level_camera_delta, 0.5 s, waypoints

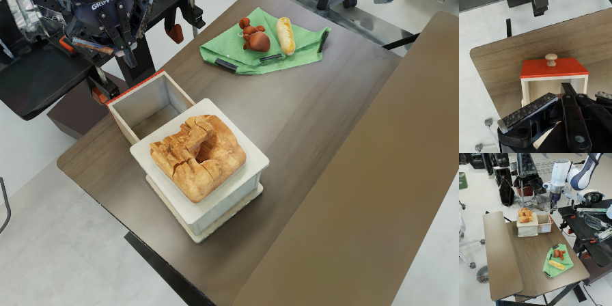R -151 375 353, 6 100 -6, 78 -1 63, 0. Camera 535, 0 89 45, 100 -1 0

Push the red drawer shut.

R465559535508499507501
